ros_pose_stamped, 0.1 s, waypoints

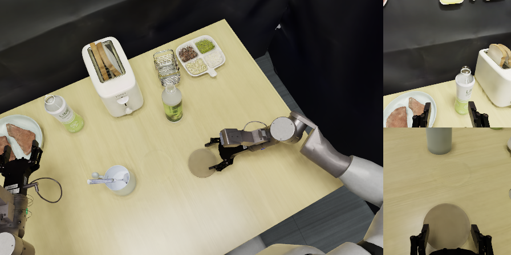R 372 -115 56, 24 75 -62, 95 -30 0, 69. L 567 343 256, 94 -24 -26, -25 -97 -1, 61. Camera 179 53 966, 32 -16 -93, -45 -89 0
right_pose: {position: {x: 0.3717, y: -0.1147, z: 0.0559}, orientation: {x: -0.725, y: -0.532, z: -0.354, w: 0.257}}
right_gripper: {position: 0.0694}
left_pose: {position: {x: 0.5672, y: 0.3426, z: 0.2558}, orientation: {x: 0.786, y: -0.101, z: 0.606, w: 0.073}}
left_gripper: {position: 0.0610}

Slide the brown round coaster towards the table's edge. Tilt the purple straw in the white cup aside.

right_pose: {position: {x: 0.3855, y: -0.0656, z: 0.0359}, orientation: {x: -0.725, y: -0.531, z: -0.355, w: 0.258}}
right_gripper: {position: 0.0700}
left_pose: {position: {x: 0.5043, y: 0.3073, z: 0.2158}, orientation: {x: 0.777, y: -0.003, z: 0.612, w: 0.147}}
left_gripper: {position: 0.0377}
